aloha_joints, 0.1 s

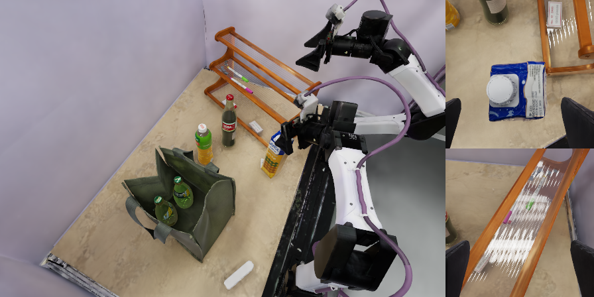R joints -13 40 68 -37 -11 -8, 244 -328 398, 99 -2 -17, 0 -99 11, 90. L joints -77 90 84 -36 -41 -29, 190 -73 267, 76 -40 -51, -47 -88 -2, 90. Camera 177 438 874, 25 -50 -83, -90 -44 0
[-1.335, 1.567, 1.464, -0.625, -0.717, -0.512, 1.00, -0.222, 0.698, 1.182, -0.644, -0.200, -0.141, 1.00]

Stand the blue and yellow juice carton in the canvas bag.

[-1.334, 1.568, 1.454, -0.610, -0.715, -0.511, 1.00, -0.222, 0.698, 1.182, -0.644, -0.200, -0.141, 1.00]
